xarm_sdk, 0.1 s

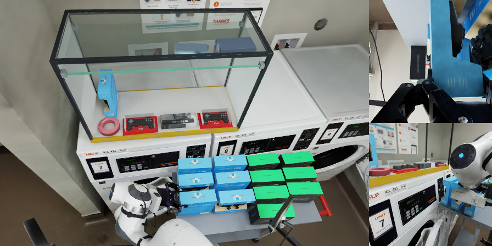R 328 -102 -33, 5 -85 -52, 100 6 -1, 56. Camera 4 -12 1028, 58 -8 -81, -5 -100 7
arm.set_servo_cartesian([327.5, -102.0, -32.9, -178.8, 58.5, 94.7])
arm.set_gripper_position(545)

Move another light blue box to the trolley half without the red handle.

arm.set_servo_cartesian([331.3, -99.9, -36.2, -179.6, 58.8, 93.7])
arm.set_gripper_position(154)
